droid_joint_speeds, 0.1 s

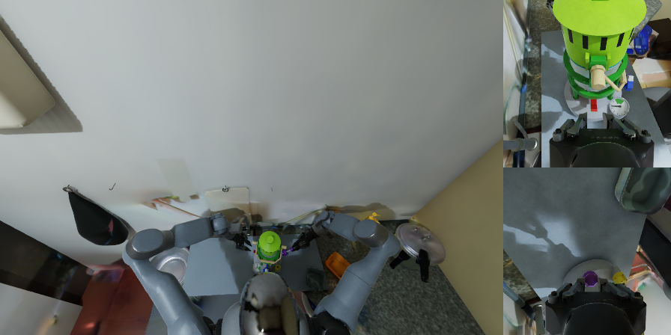R joints -122 -49 41 83 -95 -13 62, 406 -228 140, -20 65 -73, -94 9 34, 22. L joints -60 -53 108 -103 -67 10 41, 403 29 190, -10 -52 -85, -98 19 0, 28. Camera -41 38 1313, 70 -3 -72, -5 -100 -1

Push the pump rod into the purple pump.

[-0.07, -0.07, 0.04, 0.09, 0.02, 0.01, -0.16, 0.93, 0.00, 0.00, 0.00, 0.00, 0.00, 0.00, 0.00, 0.73]
